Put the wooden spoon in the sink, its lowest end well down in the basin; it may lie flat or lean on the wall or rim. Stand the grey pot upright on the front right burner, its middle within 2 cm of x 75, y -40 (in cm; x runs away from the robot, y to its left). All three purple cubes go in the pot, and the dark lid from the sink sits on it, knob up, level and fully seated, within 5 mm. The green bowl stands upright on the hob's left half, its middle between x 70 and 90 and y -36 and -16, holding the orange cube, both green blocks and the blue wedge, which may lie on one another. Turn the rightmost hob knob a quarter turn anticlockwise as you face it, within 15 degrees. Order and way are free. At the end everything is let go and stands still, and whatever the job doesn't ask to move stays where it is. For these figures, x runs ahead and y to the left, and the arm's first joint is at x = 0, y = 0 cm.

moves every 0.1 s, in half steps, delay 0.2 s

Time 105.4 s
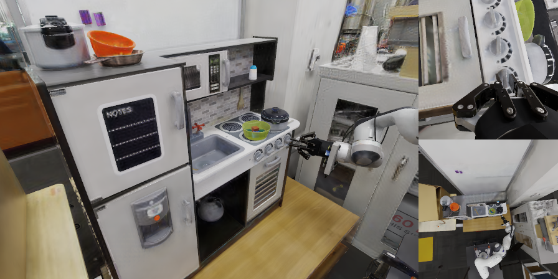C528 R588630476408493540512401511022e646559357

R500498500502500501478
R500498500502500501478
R500500500500500500481
R500502500500500500491
R500502500501500498491
R500502500501500498491
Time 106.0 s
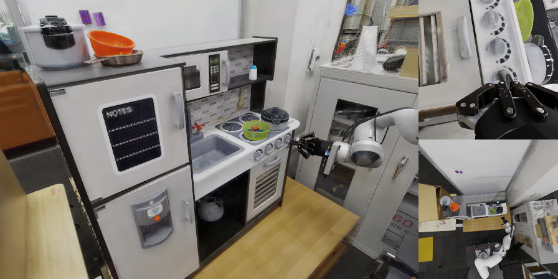C528 R588630476408492540513401510010e646559357

R500502500511500488491
R500502500519500474491
R500502500521500468491
R500502500521502468491
R500502500524502471491
R500502500525502469491
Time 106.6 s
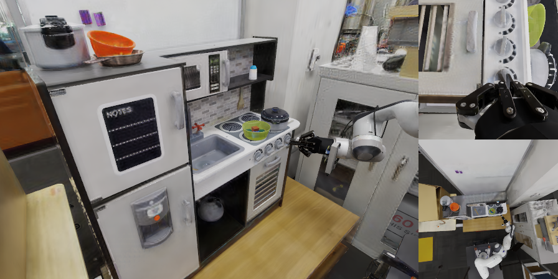C528 R588630476408502539496400496010e645553357

R500502500524500468491e485450504
R500502500523500469491
R500502500523502469491
R500502500524502471491
R500502500525502469491
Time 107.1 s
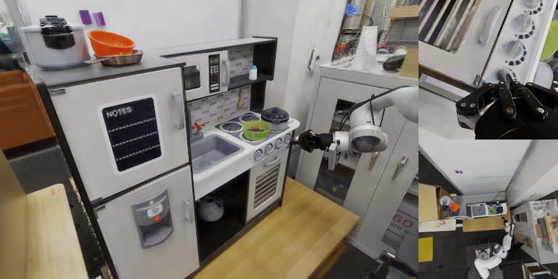C528 R588630477411518541469408474010e643541358

R500502500524502471491
R500502500524502471491
R500502500524502471491
R500502500525502469491
R500500500525502469491
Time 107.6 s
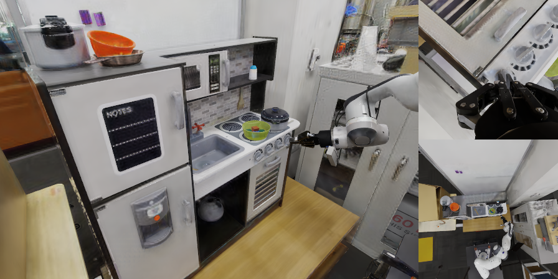C528 R588630477417532547447428455010e641532357

R500500500524502471491
R498502499524502471491
R498502499524502471491
R498502499524502471491
R498502499524502471491
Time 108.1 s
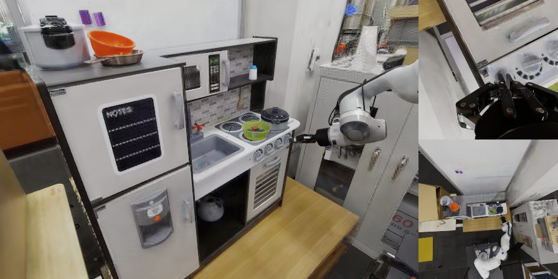C528 R588630477428541555431457442010e639524356

R498502499524502471491e479482498
R498502499514502483491e483488501
hold
hold
hold
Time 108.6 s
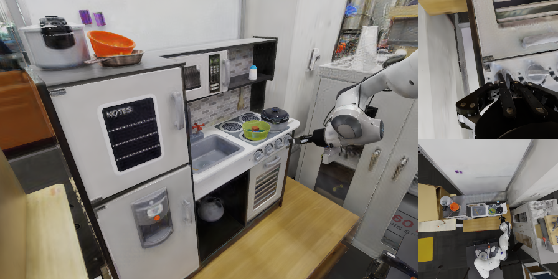C528 R588630477438545564424484437009e636521355

hold
R498500499500500500540
R498500499500500500540
R508494491500500500540
R519486486500500500540
R528476476500500500540
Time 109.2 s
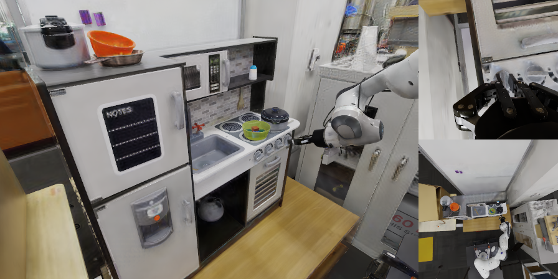C528 R588630476438546564424483437025e636520355

R525476473500500500540
R518480476500500500540
R508486488502500501532
R507488490502500501522
R511488491502500501513
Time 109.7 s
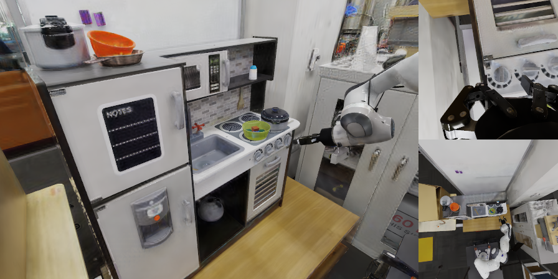C528 R593627471438546563424483437072e639515352

R513486487
R512486489
R509488489
R509488489
R508488491
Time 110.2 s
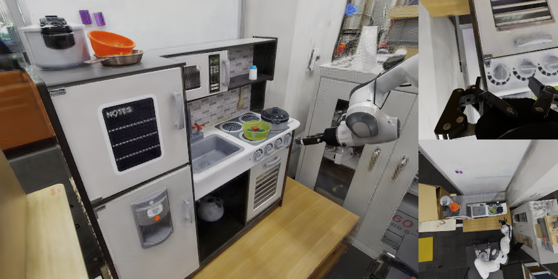C528 R595625469437545563424483437090e640513350

R504492493
R501494498
R500494500
R500494500
R500494500
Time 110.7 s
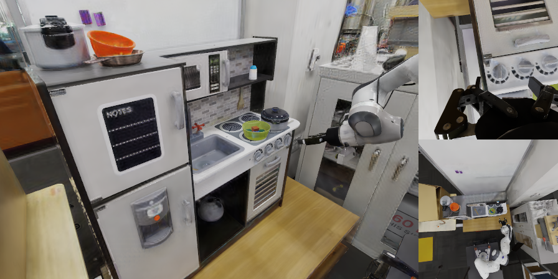C528 R596624468437545563424483437090e641511349

R501496498
hold
hold
hold
hold
hold
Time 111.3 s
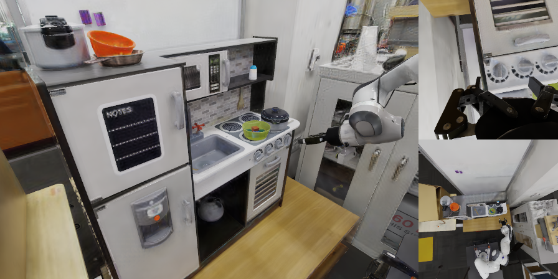C528 R597624468437545564424483437090e641511349

hold
hold
hold
hold
hold
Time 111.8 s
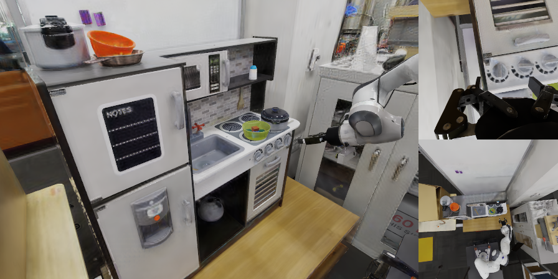C528 R596624468437545564424483437090e641511349

hold
hold
hold
hold
hold
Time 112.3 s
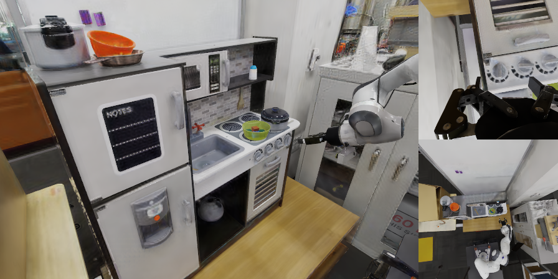C528 R596624468437545564424483437090e641511349

done
